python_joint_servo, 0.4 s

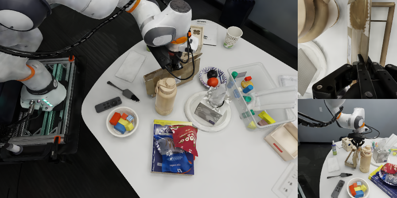R joints -26 23 31 -114 -15 136 -11, 611 42 175, 2 2 -100, -40 92 1, 7. Camera 468 -508 918, 3 46 -88, 100 -6 0
arm.servo_j([-0.448, 0.396, 0.537, -1.994, -0.261, 2.368, -0.188])
arm.gripper.move(0.007)

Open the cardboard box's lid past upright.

arm.servo_j([-0.544, 0.496, 0.588, -1.883, -0.102, 2.243, -0.370])
arm.gripper.move(0.000)
